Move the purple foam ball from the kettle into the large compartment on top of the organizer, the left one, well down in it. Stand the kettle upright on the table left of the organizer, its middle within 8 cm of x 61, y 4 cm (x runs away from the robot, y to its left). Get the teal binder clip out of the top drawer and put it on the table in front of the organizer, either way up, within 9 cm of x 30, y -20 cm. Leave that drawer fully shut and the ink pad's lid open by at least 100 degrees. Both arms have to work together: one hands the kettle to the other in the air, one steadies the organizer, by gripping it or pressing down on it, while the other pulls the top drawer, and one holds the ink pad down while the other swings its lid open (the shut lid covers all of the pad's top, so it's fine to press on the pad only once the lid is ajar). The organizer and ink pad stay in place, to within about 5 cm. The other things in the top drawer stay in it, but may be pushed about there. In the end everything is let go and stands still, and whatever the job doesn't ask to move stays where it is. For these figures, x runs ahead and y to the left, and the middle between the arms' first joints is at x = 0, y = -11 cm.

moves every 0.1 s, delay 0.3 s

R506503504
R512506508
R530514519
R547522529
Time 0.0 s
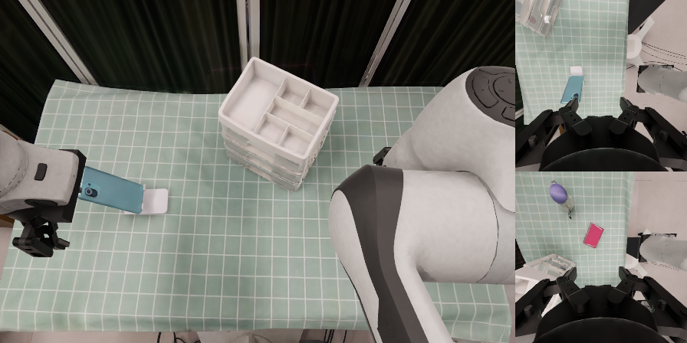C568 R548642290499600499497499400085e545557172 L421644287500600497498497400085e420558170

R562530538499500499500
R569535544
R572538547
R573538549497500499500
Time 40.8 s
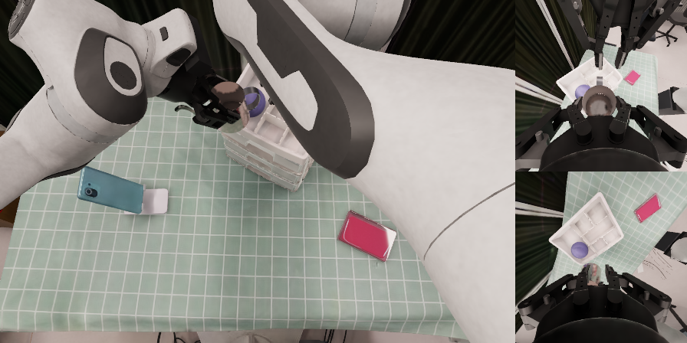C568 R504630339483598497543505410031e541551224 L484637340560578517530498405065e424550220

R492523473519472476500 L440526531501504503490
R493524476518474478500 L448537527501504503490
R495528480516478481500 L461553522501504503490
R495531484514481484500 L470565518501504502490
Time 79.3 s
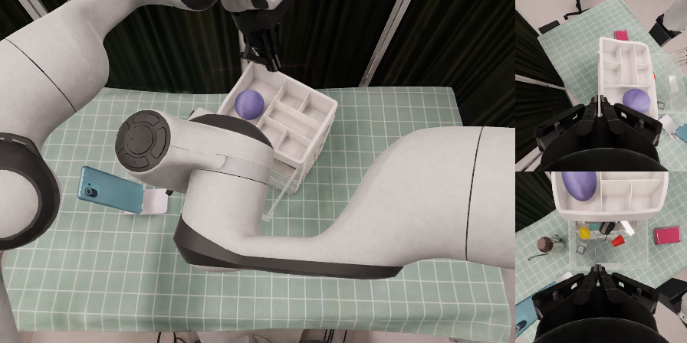C568 R478667315511597522584503446001e572566249 L507656373534592481447502415005e424602283

R501509504499497499499 L498514504496497498495
R499505501500497499499 L498514504496497498495
R499502501500497499499 L499514504496497498495
R499501501501497499499 L498514504496497498495
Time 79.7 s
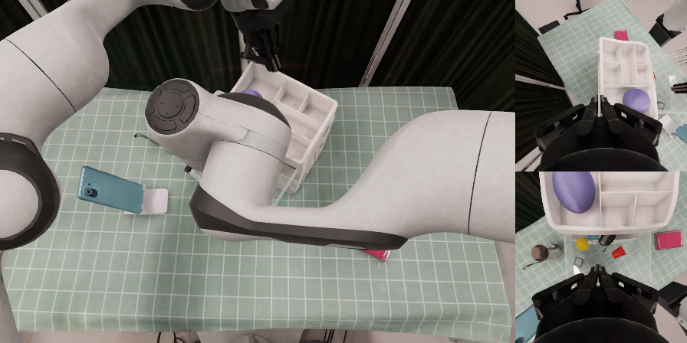C568 R483670321510598517584501445001e574569252 L507656373534592481447502415005e424602283

R500500502 L498514504496497498495
L498514504496497498495
L498514504496497498495
L498514504496497498495
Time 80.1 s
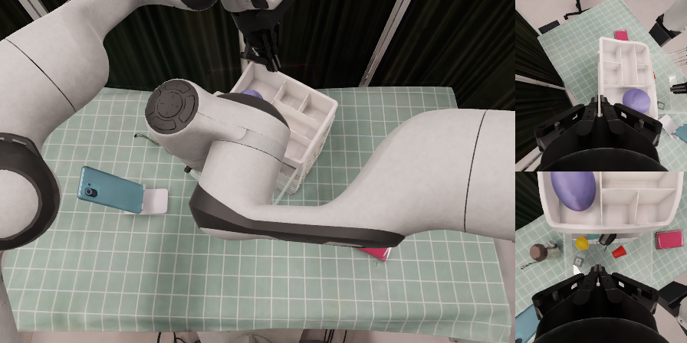C568 R483671321510598517584501445001e573569253 L507656373534592481447502415005e424602283

L498514504496497498495
L498514504496497498495
L498514504496497498495
L498514504496497498495
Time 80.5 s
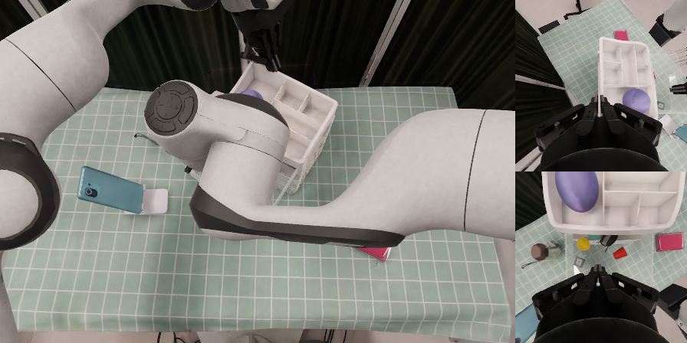C568 R483671321510598518585501447001e574570253 L507656373534592481447502415005e424602283

L498514504496497498495
L498514504496497498495
R504503504 L498514504496497498495
R507506510501500498499 L498514504496497498495
R511509517 L499514504496497498495
R512510523502500498499 L498514504496497498495
